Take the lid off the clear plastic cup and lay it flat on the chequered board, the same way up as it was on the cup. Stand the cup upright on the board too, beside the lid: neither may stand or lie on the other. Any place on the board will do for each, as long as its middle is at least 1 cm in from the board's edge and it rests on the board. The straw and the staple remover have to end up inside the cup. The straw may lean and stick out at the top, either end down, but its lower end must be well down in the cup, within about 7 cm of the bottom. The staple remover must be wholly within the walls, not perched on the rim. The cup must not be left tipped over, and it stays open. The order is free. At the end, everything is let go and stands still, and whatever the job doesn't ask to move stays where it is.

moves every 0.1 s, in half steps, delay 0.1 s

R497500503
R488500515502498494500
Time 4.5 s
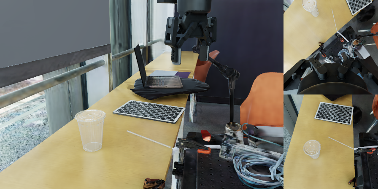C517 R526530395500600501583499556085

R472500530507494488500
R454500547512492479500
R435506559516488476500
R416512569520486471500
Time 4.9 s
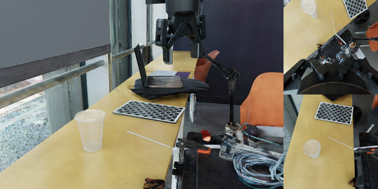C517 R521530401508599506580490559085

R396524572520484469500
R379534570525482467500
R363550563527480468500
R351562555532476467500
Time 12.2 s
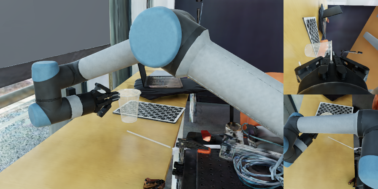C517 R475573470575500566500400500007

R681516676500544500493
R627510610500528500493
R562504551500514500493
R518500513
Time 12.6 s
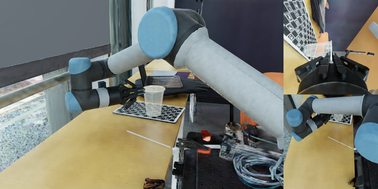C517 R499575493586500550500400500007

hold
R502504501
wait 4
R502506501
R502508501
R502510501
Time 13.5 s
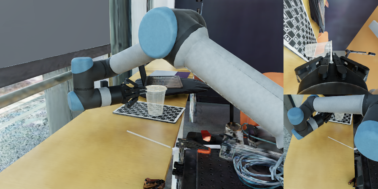C517 R501575495587500549500400500007

R500508500
R500508500
R500508500
R500508500
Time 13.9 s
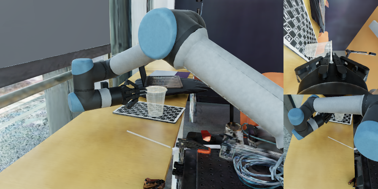C517 R501576495587500549500400500007

R500508500
R501508498
R501508498
R501508498
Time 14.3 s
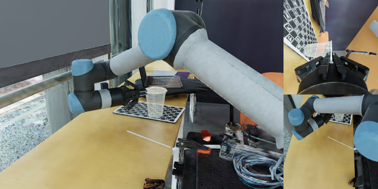C517 R501577495587500549500400500007

R500508500
R500510500
R500510500
R500512500
R500510500
R500510500
R500510500
R500510500
R500510500
R500510500
R500510500
R500510500
R502510501
R504510501501498498493
R504510501
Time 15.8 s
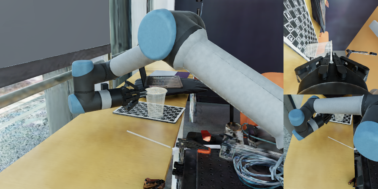C517 R501578495587500549500400500007

R504510501502500494493
R505512504502500494493
R505512504503500493493
R505510504503500493493
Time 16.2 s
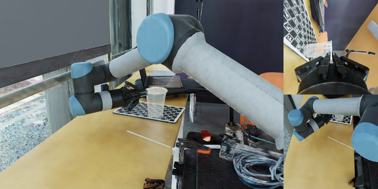C517 R501578495587497549498400498007

R505512504503500493493
R507512505503500493493
R507512505502500494493
R507512505502500494493
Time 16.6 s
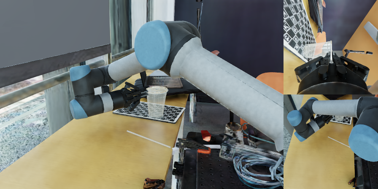C517 R502578495587493549494400496007

R507512505502500494493
R507512505
R505512504
R503510503
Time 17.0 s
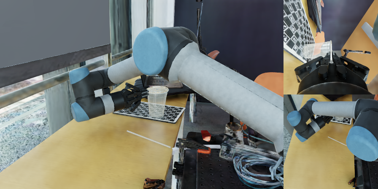C517 R503578496587489549491401494007

R501510503
R501510503
R503512503
R503510503
R501510503
R501510503
R501510503
R501510503
R501510503
R498490499
R493468497
R469452514491498512493
R447448531484494526493
R432446543478492536493
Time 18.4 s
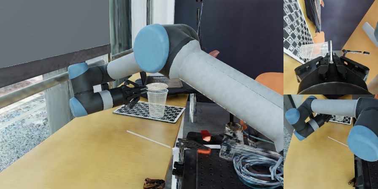C517 R500573497587494549494400497007

R432444543477492538493
R431442542477492538493
R431442540475492538493
R431442540478492536493
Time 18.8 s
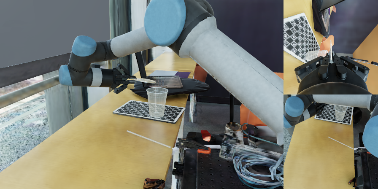C517 R488565505583521552518402512007

R433444541478492536493
R457460529486494525493
R482476513493496512493
R500490500
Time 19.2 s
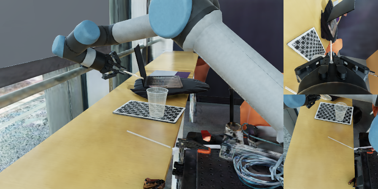C517 R479558511575542551535409524007

R500490500
R500490500
R500490500
R500494500
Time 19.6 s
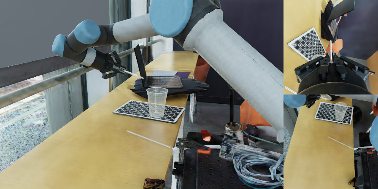C517 R479557511574543551535410524007

hold
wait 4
R497522501
R494580504
R494650504497500501493
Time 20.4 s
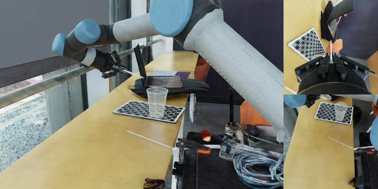C517 R478558512574543551536410524007

R497698501497500503493
R504696495
R507646494497500501493
R506578496
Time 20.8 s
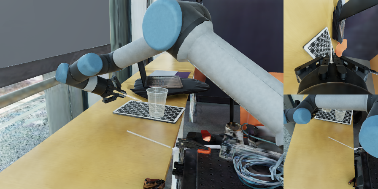C517 R478588512573545551537411525007

R503530497
R503514497
R503512497
R503512499
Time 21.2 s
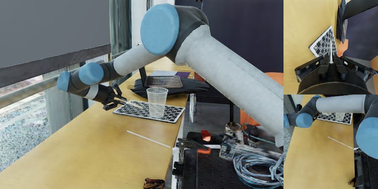C517 R478593511573545551537411525007

R503510499
R503508499
R501506498
R500504500
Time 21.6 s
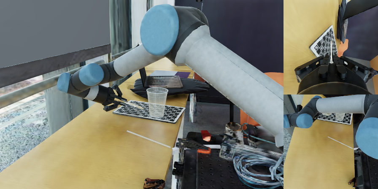C517 R479594511573545551537411526007

hold
hold
hold
R500500500500500500540
R500500500500500500540
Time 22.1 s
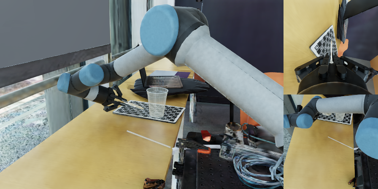C517 R479594511573545551537411526007

R500500500500500500540
R500500500500500500528
R500498500500500500516
hold
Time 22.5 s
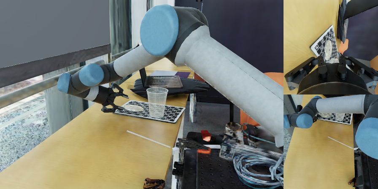C517 R479595511573545551537411526046

R486458491
R474416484
R476422484
R488458493
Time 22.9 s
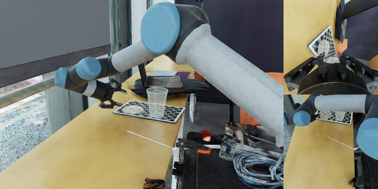C517 R477589510574545550537411526048

R496490499
R496490499
R496490499
R496492499
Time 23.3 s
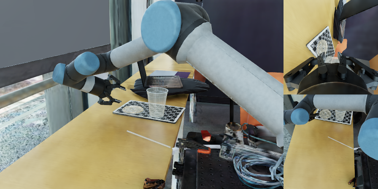C517 R476585509574545550537411526048

R498496499
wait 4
R501500498497500501500
R507500494494500500500
R514502486487500501500
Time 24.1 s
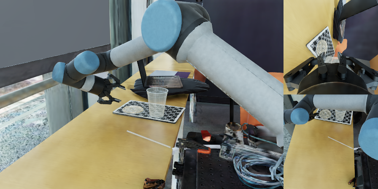C517 R475584509573545551537411526048

R525502480480498501500
R534504472473498503500
R541506464469498503500
R547508456464498504500
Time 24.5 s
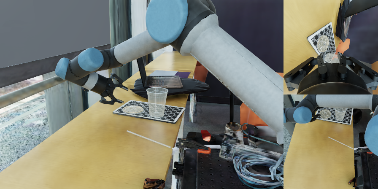C517 R478584505572551546538414536048

R550508448459494506500
R553508439454492508500
R554508431451488511500
R556510421448486514500
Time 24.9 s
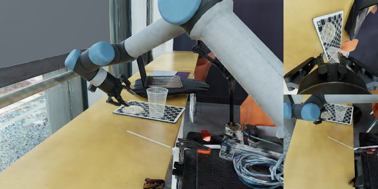C517 R488586494568565533539430560048

R555510412446482518500
R553512405445478522500
R552510398446474524500
R548510392448470530500
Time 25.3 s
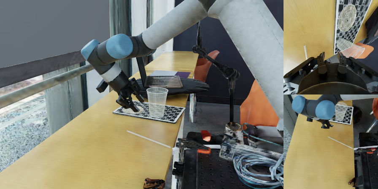C517 R496587480559579518537454581048

R544510384449468532500
R542510379452466537500
R536508377455462539500
R532506375460460543500
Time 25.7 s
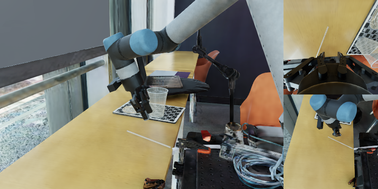C517 R504589456537593498522494597048

R529506374465458547500
R526504375469458548500
R521504377473458548500
R518502380478458547500
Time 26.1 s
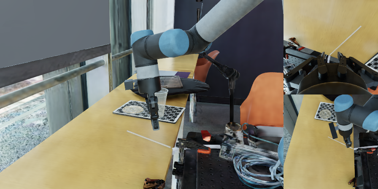C517 R509590433512598483494517598048

R515502382483460549500
R513498387488462549500
R512498395490464548500
R511498404494466545500
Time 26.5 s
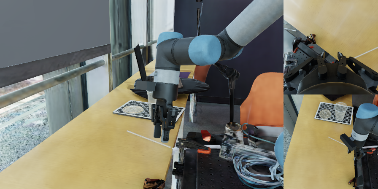C517 R511590414491596474467521592048

R510498412497468542500
R506498421501472537500
R507498432501476532500
R505500442502480529500
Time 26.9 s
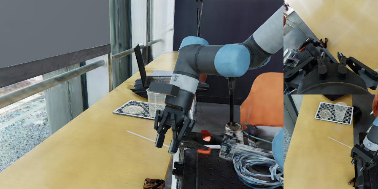C517 R513589396470590468443510581048

R504500455502484524500
R504500467502490518500
R503500482500494511500
R501500492
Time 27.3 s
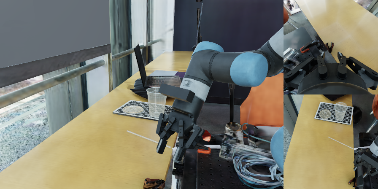C517 R514589388461586465435501576048

hold
hold
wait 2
R498508499
R491526496
